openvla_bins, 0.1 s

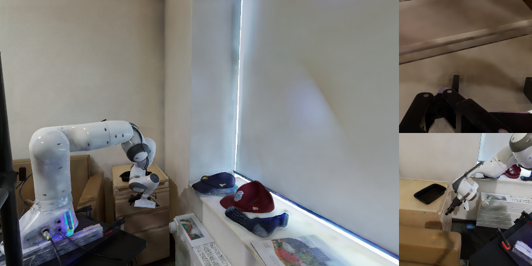R -458 520 1419, -51 68 52, -85 -29 -44, 80. Camera 543, 1 -99 -13

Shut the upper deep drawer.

128 128 128 128 128 128 229
